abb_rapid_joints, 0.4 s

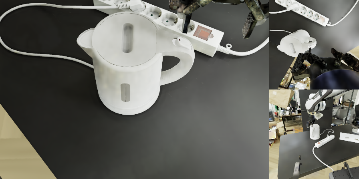R joints 23 32 -2 -93 6 133 -24, 668 272 199, 10 9 -99, -66 75 0, 89. Camera 940 382 539, -30 -32 -90, -73 68 0
MoveAbsJ [22.9,31.6,-1.8,-93.2,5.8,132.8,-23.9], vmax, fine, tool0;
g_MoveTo 88.6;

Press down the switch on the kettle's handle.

MoveAbsJ [23.5,33.6,-2.1,-93.0,5.6,134.6,-22.1], vmax, fine, tool0;
